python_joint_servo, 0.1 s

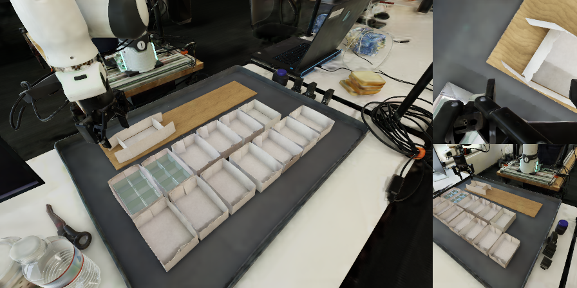R joints -16 18 -17 -131 14 147 -75, 441 -290 80, -1 3 -100, -52 85 3, 77. Camera 919 -362 469, -52 47 -72, 66 75 1
arm.servo_j([-0.274, 0.308, -0.305, -2.279, 0.243, 2.561, -1.313])
arm.gripper.move(0.077)

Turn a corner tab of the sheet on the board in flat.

arm.servo_j([-0.257, 0.342, -0.315, -2.269, 0.233, 2.603, -1.277])
